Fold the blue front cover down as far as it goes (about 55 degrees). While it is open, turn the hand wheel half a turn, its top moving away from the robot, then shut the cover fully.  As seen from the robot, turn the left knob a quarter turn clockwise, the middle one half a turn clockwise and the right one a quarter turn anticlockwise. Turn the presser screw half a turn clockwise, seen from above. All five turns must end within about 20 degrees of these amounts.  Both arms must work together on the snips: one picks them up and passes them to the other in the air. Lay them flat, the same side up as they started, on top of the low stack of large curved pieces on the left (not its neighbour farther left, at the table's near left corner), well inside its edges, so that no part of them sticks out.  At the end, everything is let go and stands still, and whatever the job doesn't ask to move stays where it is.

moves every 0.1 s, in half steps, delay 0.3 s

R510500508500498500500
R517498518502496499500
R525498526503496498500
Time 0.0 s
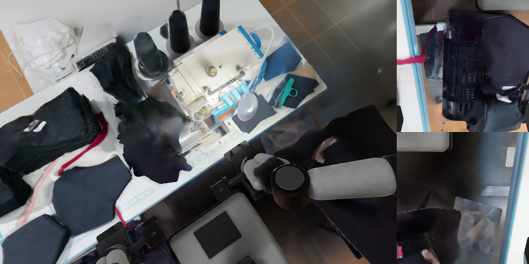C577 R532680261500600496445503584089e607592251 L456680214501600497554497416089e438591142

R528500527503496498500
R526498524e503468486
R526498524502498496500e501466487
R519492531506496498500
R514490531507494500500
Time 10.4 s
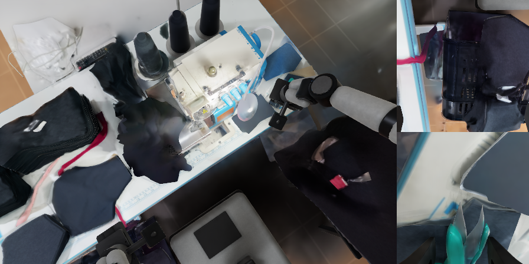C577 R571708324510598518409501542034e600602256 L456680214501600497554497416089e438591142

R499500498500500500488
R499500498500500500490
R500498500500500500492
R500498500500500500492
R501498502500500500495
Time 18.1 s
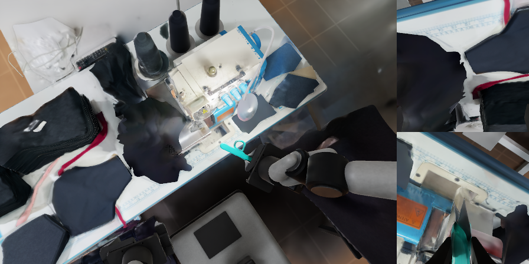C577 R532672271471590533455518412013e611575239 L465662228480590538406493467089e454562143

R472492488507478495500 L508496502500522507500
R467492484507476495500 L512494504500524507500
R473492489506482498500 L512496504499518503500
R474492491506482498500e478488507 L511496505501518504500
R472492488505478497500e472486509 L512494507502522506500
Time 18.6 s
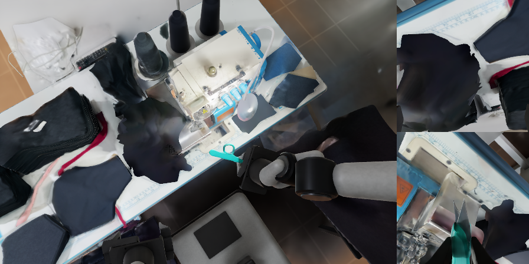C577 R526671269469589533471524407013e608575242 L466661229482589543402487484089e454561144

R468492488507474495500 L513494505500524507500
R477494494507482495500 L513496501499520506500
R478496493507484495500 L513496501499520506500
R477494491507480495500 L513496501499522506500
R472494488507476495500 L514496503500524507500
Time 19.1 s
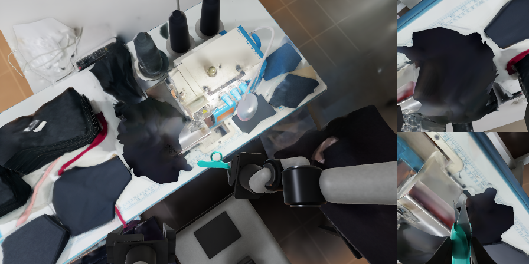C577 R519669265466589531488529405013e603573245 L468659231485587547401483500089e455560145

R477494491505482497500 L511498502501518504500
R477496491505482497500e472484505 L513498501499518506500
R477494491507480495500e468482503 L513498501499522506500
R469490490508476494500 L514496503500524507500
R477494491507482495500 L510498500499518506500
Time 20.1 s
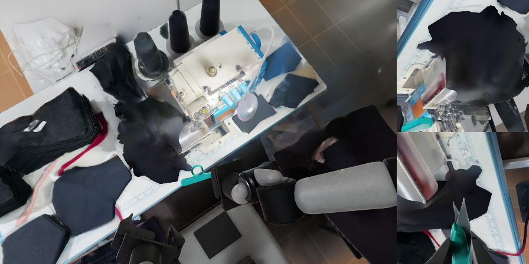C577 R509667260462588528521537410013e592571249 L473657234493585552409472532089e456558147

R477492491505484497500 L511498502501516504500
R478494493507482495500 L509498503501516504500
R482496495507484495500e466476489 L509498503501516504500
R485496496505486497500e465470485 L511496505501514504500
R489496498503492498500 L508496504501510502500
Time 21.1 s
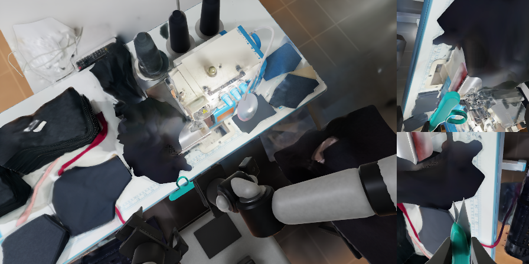C577 R500666256461589524543541420013e579563247 L477655235500584554423465554089e457558148

R492496498502494499500 L505496504501510502500
R496498501 L505496504499512503500
R497496502e487486487 L508496504501516504500
R497498502e485484486 L509496506502518506500
R498496504 L508496504501518504500
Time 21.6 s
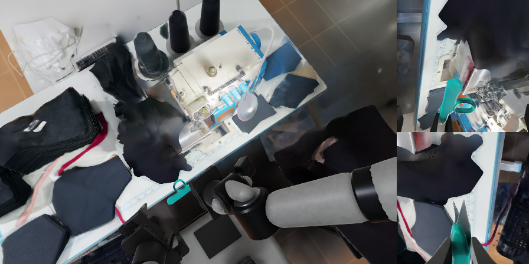C577 R499666255461589523548542423013e574560245 L478654236503584554431462562089e457557149

R498498504 L508496504501514504500
L506496505502514503500e517484510
L508496504501516504500e521482513
L507494507502518506500
Re490490490 L508492509503516505500
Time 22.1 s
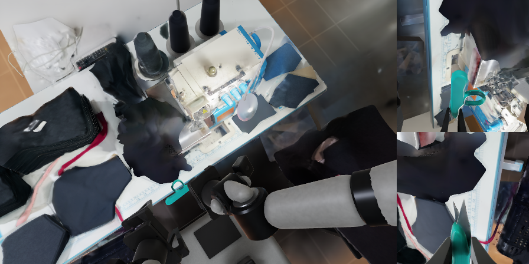C577 R498665255460589524549542424013e573558243 L480653237507584554441459570089e458556150

Re490490490 L507496503501508502500
Le511492505
Le509492506
hold
hold
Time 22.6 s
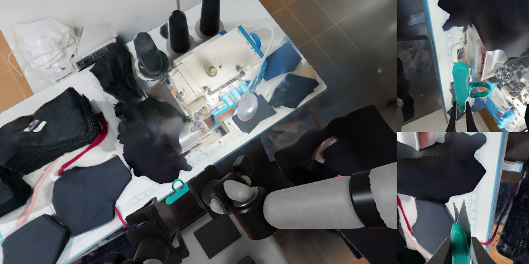C577 R498665255460589524549542424013e572557242 L481653238509583555450456575089e461554152

hold
hold
hold
hold
hold
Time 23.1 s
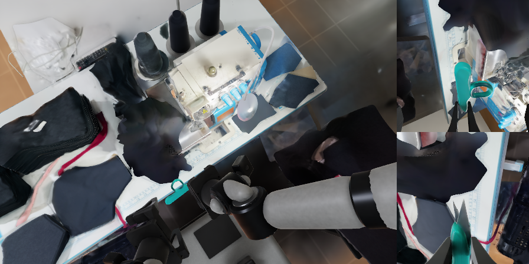C577 R497665255460589524549542424013e572557242 L481652238509583554451456575089e462553153

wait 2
L500514507500500500494
L503528515500500500494
L506540523499500498488
L509542520499500498488
L507534522500500500488e501508548
L507520510500500500488e507500532
L504516509500502500488
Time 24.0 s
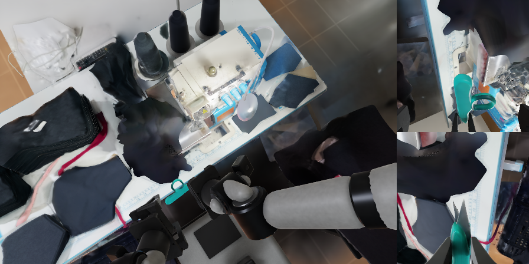C577 R497665255460589524549542424013e572557242 L481658241509584554451457575076e460554158

L502514513500500500488
L501516512500500500488
L505516507500500500490
L501510509501500502495
L501508509
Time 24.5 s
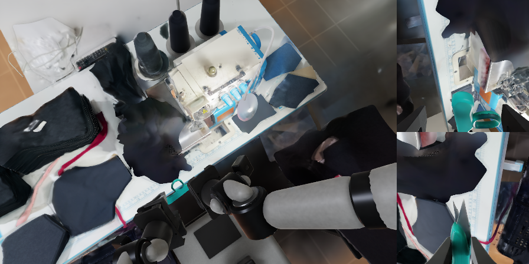C577 R497665255460589524549542424013e572557242 L482663244510584554451457576052e460556165

L501508509
L500510507
L500510507
L502508506e506500513
L501504504500498500494e506496508
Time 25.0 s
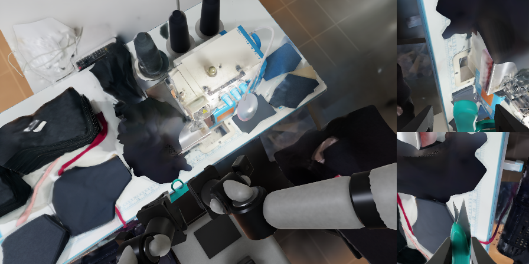C577 R497665255460589524549542424013e572557242 L483665245510584554451457576044e460557168

L500502500500500500494
L498498501503500501488
L498498501503500501488
L498500501501500502488
L498500501500500500488
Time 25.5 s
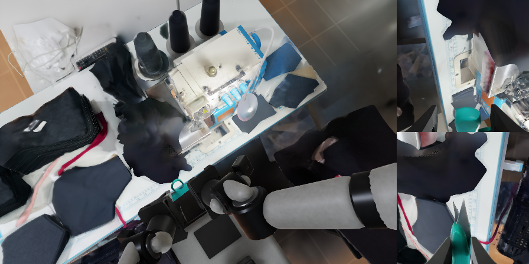C577 R497665255460589524549542424013e572557242 L483666246510584553450458576036e460558170

L500500500500500500488
L500500500500500500489
L500500500500500500491
L500500500500500500494
L500500500500500500494
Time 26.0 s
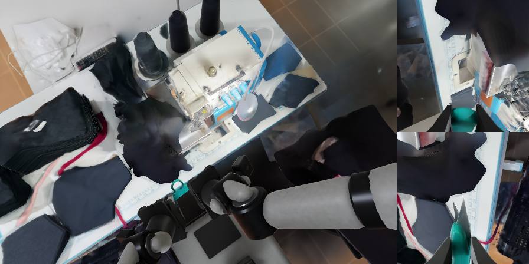C577 R497665255460589523549542424013e572557242 L483666246510584554450457575017e460558170

L500500500500500500504
hold
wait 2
R500500500500500500521
R500500500500500500521
R502500499500500500515
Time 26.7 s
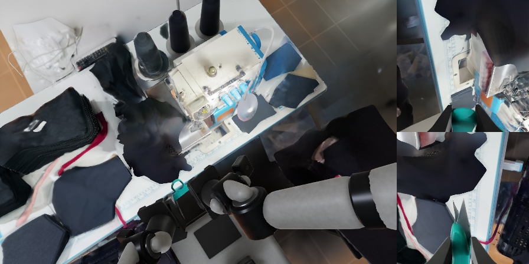C577 R497665255460589523549542424013e572557242 L483666246510584554450457575016e460558170

hold
hold
hold
hold
R509494503
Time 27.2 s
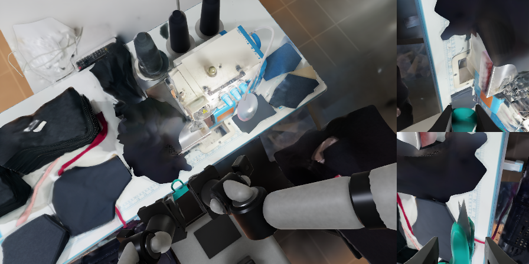C577 R497665255460589524549542424032e572556242 L483666246510584554450457575016e460558170

R519486504
R525480505501502502500
R524480503499502503500
R524480503
R522482504498502501500
R522486507500510507528
R526492509499518513528
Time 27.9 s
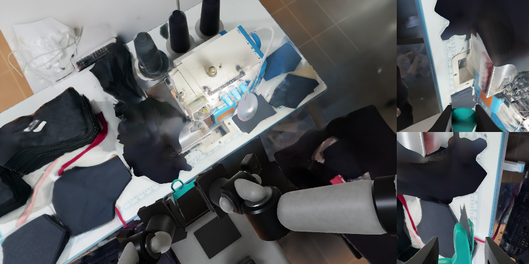C577 R502661256460588524548543423032e577555239 L483666246510584554450457575016e460558170

R529494514499524516517
R517494510500516510500
R514496510500518514500 L489502495498494497500
R517500510501524519500 L479502490497486492500
R521504510499522516500 L477502491497486492500
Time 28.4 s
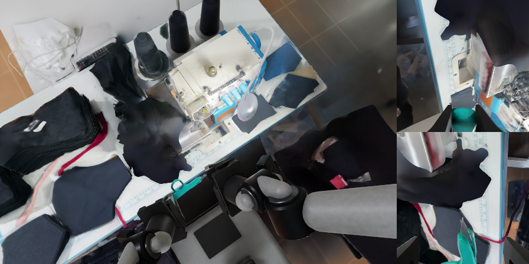C577 R508659258457586528536545418059e586554236 L483666246510584554450457575016e460558170

R513502508498518511500e535522505 L476504490496486491500
R511504505498516511500e534524508 L475504488495486489500
R516508506498518511500 L469504487494484487500
R513504508499518513500 L470506489495482489500
R510502508499518513500 L473504489495482489500
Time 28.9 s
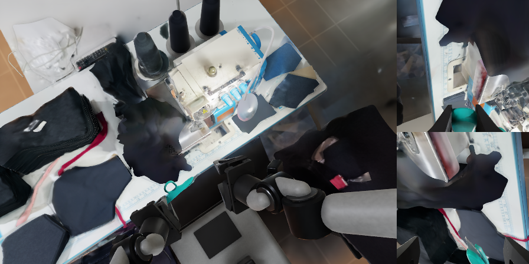C577 R512659260452580536517548414059e593556235 L479666245509584553442461571016e458559167

R515506507498518511500 L472504488497484488500e479518476
R515506507498518511500e532524500 L468504488497482488500e476520473
R513506505497518514500e533526502 L468506488495482489500
R516508506498518511500 L468506485493482490500
R513504508499518513500 L469504490493484490500
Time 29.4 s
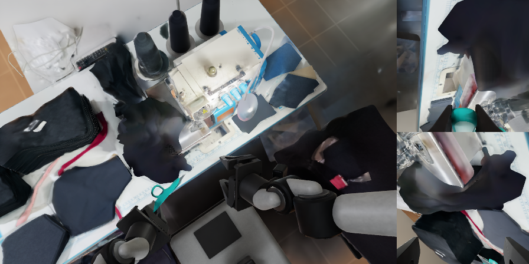C577 R514659263450575543500549413059e599560235 L472667242510585552429470564016e455561163

R512504507499518513500 L468504488493482490500
R516508506498518511500 L468504488495482489500e481520476
R515508504498518511500 L469506487496482491500e480522475
R513506505498518511500e525522497 L468510485494482492500
R515506504498518511500e525522497 L470512484492484491500
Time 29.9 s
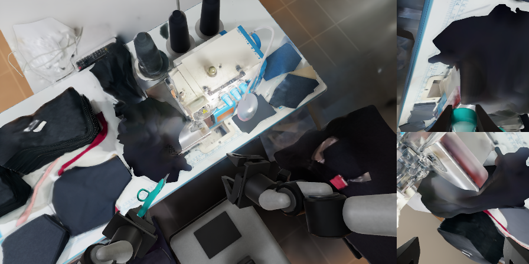C577 R517660265449570550482548414059e605564234 L465668239510586550418479554016e453563159

R516506506498518511500 L468508488493484490500
R509502506498512508500 L475504495498488494500
R508504504498510508500 L477506494497488495500
R509504506500512510500 L477508494495486493500
R515506507500516510500 L467508494495482493500e488516489
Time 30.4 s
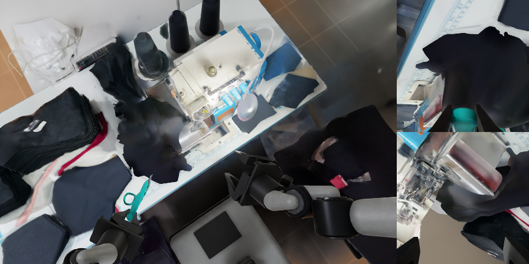C577 R520660267450566556466545417059e609567233 L458669237510587548411487543016e450566155

R515506507500516510500 L467510491495482493500e489516488
R511506505498512508500 L473510489495486493500
R511506505497510509500 L472512490494486495500
R510504508498512511500e517516496 L471512493495486496500
R514506510498514511500e517518496 L469512494497484495500
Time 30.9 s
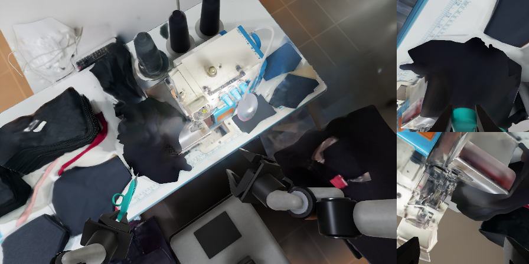C577 R522661268451562561454541421059e611569233 L452671237509587548406492532016e448569153

R515508507498514511500 L471512496497484495500
R510502508499512513500 L468512495497484495500
R507502507500508507500 L478508496496490498500
R510504508499508506500 L479508497497490499500
R511504509498508508500 L476510500496488498500
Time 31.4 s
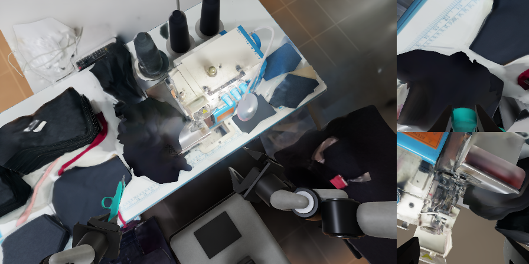C577 R524662270451559564443534425059e613571232 L446673235507589546402497521016e447571153

R513506513498510511500 L467512501497484499500
R515508511498510511500 L467514498497484499500
R513506508497510509500 L470514499496486498500
R512506507497508507500 L473512499496488498500
R511506509498508508500 L474512501497488499500
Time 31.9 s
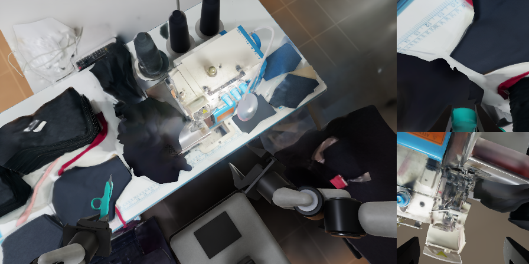C577 R525661272450555567436528429059e614572232 L439675235503589545401499510016e446572154

R512506511498508511500 L477514501497488499500
R512508511497510509500 L470516501496486501500e489518502
R511508509497508509500 L470516501496486501500e489520502
R511508509498508511500 L471516500497486499500
R511506509498508511500 L467520491494484499500
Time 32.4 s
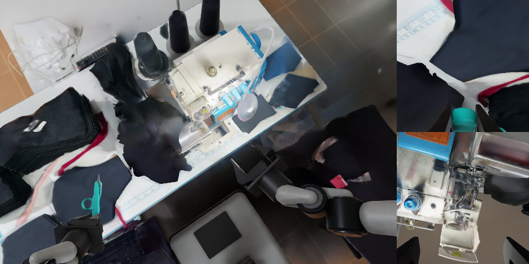C577 R526662274449552569429521433059e615574233 L433678235500590544400500500016e445574155

R508506504497504507500 L479514495496490501500
R506506505497504507500 L481508504498492501500
R510506510497506509500 L479510505497490499500
R510506508495504511500e508514502 L471516503497486499500
R509508506495504511500 L471518500496486501500
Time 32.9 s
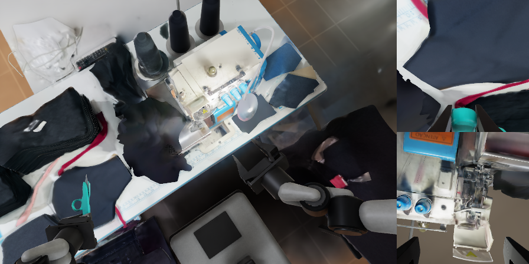C577 R528662276449548571424513436059e615575234 L427681235495591541401500490016e443578156

R509506506496506512500 L474516501497488499500
R505506504496504512500 L475514503497488499500
R505508504497502507500 L482510502497490499500
R506508505495504511500 L484512501497490499500
R507506510495506518500 L478512503497490499500
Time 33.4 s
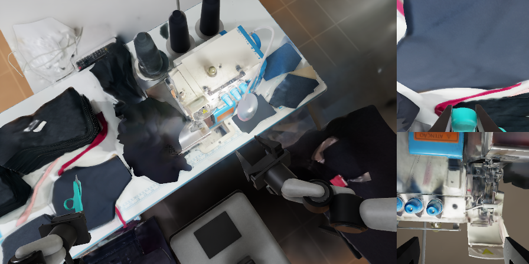C577 R530663278448545573420504440059e616577234 L420684236491591540402500480016e442580159

R510508515494508519500 L470516501496488501500
R507510510494506516500 L476514500496488501500
R507508514494508523500 L491510501497494499500
R511510519491510530500 L500504500
R509514513492508520500
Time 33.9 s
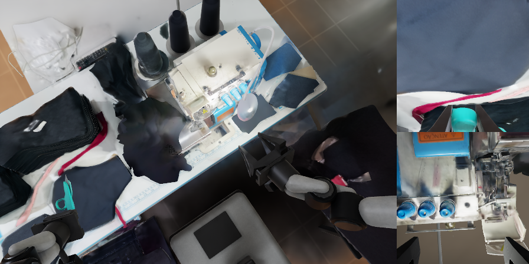C577 R532663281447541574417493445059e616580236 L414686236488592537404499471016e442583161

R508514512493508522500
R510508518493510529500
R509510513493508522500
R508514512493508522500
R505508518493508529500
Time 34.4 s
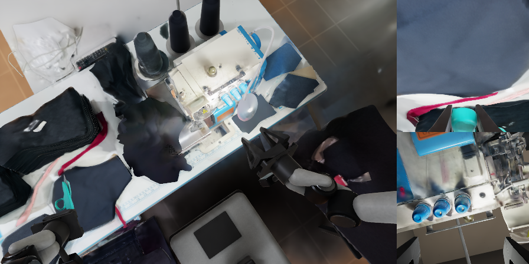C577 R534664286445532577417472453059e614585240 L414687236487592536405499469016e441584162

R505510514493506522500
R506512508495506521500
R503508515495506525500
R503510515495506525500
R502512511493506522500
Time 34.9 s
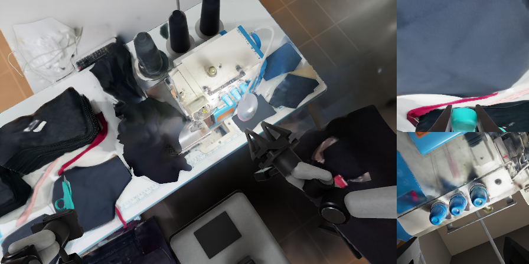C577 R536665291445524580421453460059e613591243 L414687236488592536405499469016e441584162

R501510509495504521500
R498506508496502519500
R497508507496502519500
R497506502496502512500
R496506501497500509500
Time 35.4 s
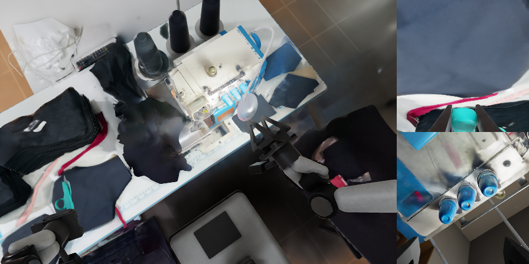C577 R537665296446516582430437466059e613597245 L414687236488593536405499469016e441584162

R495502503499500513500
R496504505497500514500e509528499
R494508502496500512500e511530498
R501512497496500512500
R504514499498502511500
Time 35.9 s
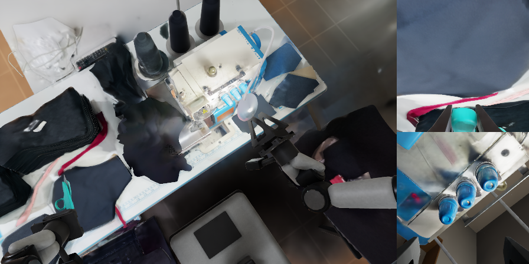C577 R536665298445510583437429467059e613601246 L414687236488593536405499469016e441584162

R502510499496502508500
R496502505498500508500
R493502505499500513500
R495506503497500514500e512532492
R496510501496500512500e515534490
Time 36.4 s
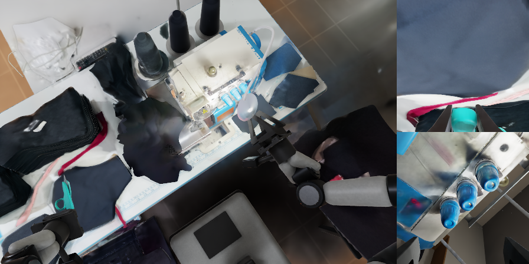C577 R536666300446506584444423469059e614607246 L414687236488593536405499469016e441584162

R501516497495500511500
R507520495495500503500
R503512493
R499500496
hold
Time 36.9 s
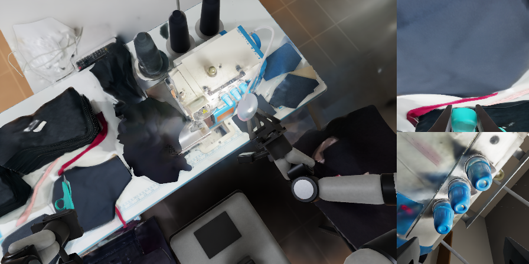C577 R535666302446501584452418470059e616612245 L414687236488593536405499469016e441584162

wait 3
R490500500496500508494 L502512499
R481500501493500515494 L505524497
R477504499490500517488 L507532495
R485514493488500511488 L506522498
R485510493490500510488 L504522499
R484502499492500513488 L503526498
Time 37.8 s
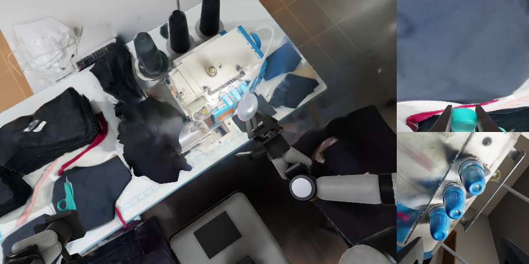C577 R532665303446499584457414471051e616615245 L414690236488593535405500469016e441585162

R480502499490500514490 L505532497
R481510494489500512495 L505532494
R481510494489500512500 L505530497
R483506497492500513500 L506526498
R479502505492500513500 L503526498
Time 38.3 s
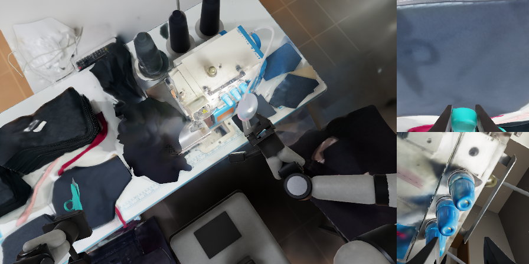C577 R529665303446500584466409477030e617620244 L416696235488593535405500469016e440588163

R476506507489500512500 L502528499
R472504512490500514500 L502530499
R483504511494502509500e499540484 L503520501
R489504515e502538482 L499512503
R488514511 L495512503
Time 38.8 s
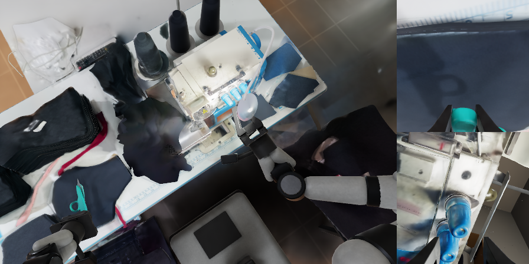C577 R523666303445500583476404484030e616625242 L417703234488593535405500469016e440592165

R490512507 L497508502
R497508507 L502504503
R499504503499500498494 L502498506503500501520
R499504503499500498494 L502498506503500501520
R499504503499500498488 L499498506504500502515
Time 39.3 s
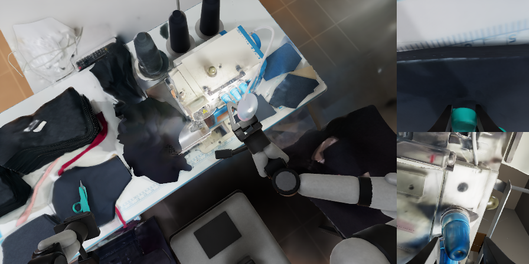C577 R521666306445500584479403486030e615631241 L417706233488593534405499469016e440595165

R501504504499502498488 L499498506
R499502503499500498488
R498500501500500500490
R501500502500500500494
R501500502500500500494
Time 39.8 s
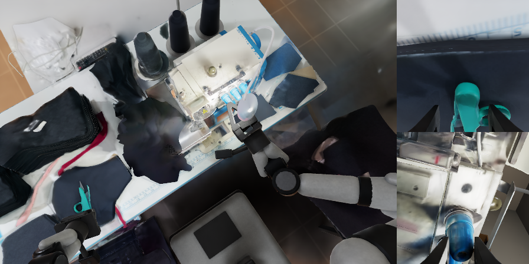C577 R521666306445501583478403486017e615631241 L417706234487593536405499469035e440595166

R501500502500500500494
R499500503500500500504
R499500503485500525500 L499488496
R501500502468500549500 L502476492
R500500500460502561500e514586428 L500468490
R500502500474502540500 L497476495
